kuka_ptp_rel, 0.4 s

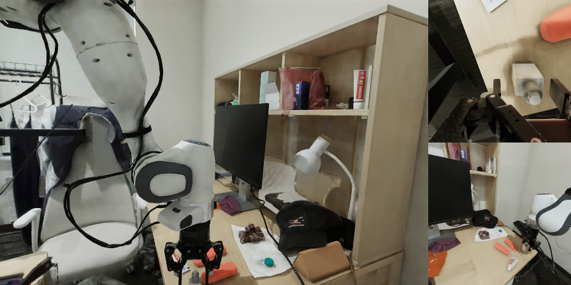R joints -6 17 -3 -143 1 160 109, 453 -71 54, -3 -1 -100, 89 -46 -2, 60. Camera 234 -486 461, 54 83 -13, 84 -55 2

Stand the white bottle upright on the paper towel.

PTP_REL {A1 -0.13, A2 0.32, A3 0.11, A4 0.26, A5 -0.01, A6 -0.22, A7 -0.07}
